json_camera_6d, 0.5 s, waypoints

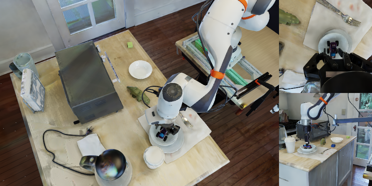R 111 175 1014, 0 52 85, 86 44 -27, 57. Camera 1015, 1 -53 -85
{"arm": {"position": [0.111, 0.175, 1.014], "rotation": [0.512, -0.730, 0.453, 0.859, 0.437, -0.265], "gripper": 0.057}}

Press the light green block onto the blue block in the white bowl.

{"arm": {"position": [0.056, -0.010, 1.098], "rotation": [0.717, -0.589, 0.373, 0.697, 0.609, -0.378], "gripper": 0.056}}
